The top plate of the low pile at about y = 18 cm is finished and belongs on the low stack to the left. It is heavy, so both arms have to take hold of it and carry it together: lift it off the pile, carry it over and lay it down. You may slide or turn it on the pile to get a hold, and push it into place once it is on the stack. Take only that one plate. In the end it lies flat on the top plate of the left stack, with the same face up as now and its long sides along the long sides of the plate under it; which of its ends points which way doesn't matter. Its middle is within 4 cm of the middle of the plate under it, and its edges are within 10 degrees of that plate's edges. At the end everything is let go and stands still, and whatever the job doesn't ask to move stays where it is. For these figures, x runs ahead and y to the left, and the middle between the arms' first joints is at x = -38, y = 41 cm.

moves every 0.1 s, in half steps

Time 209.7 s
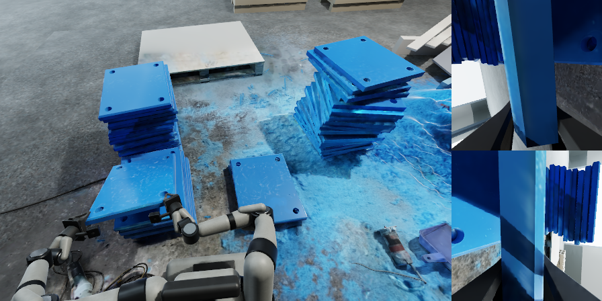C551 R426724365446541573489410543030e532704330 L342726345507550586502587450032e384657254

hold
R502492506 L500496502
R503486512504502502490 L502494504502500500490
R503484514504504502490 L502494506
R503478518506504504490 L503492508504500500490
R506474525508506505490 L505490510
R508470529510506505490 L507490513
R508464533510508507490 L505488514504500498490
R509460537512510507490 L505488514
R509458541514510507490 L509488517
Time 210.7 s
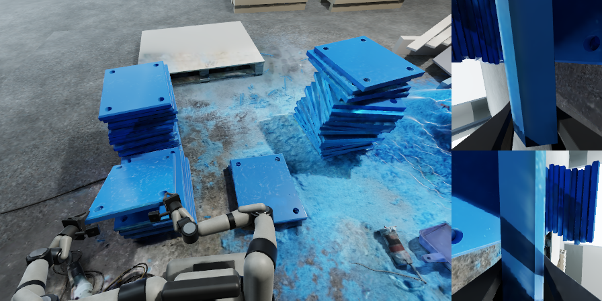C551 R426724365446541573489410543030e531703330 L341725345506549587503587451032e384657253

R513456545514510507490 L511490517
R515454547516512507490 L509490519506500498490
R514454551516512507490 L509492519
R516454553516512507490 L511494519
R518454555518512507490 L511496519
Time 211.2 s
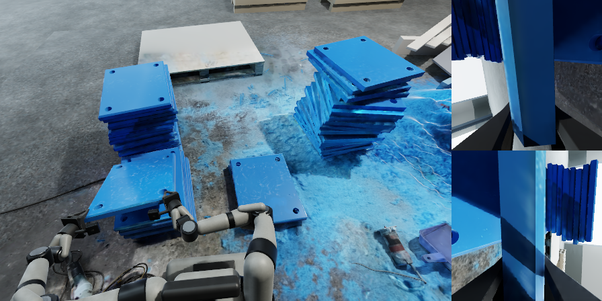C551 R425722367446541573490410543030e531703330 L341723347505548588504588452031e384657254

R520454556518512507490 L513498519
R520454556518512507490 L512500521
R520456556516512507490 L514502521
R522458556516512507490 L514502523
R522458556516512507490 L514504523
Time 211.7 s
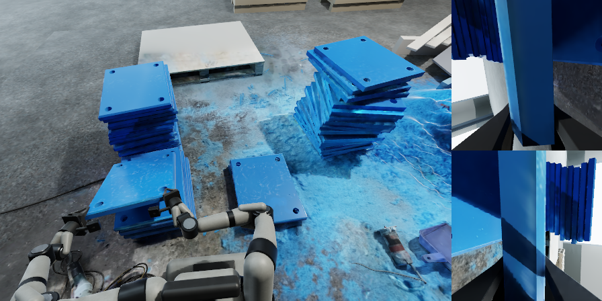C551 R426721370446540574491410542031e531703330 L341723350505547588504588453031e384657255

R520460554516512507490 L514506523
R520460554516512507490 L514506523
R522460554516512507490 L514506523
R522460554514512505490 L514506523
R522460554514512505490 L514506523
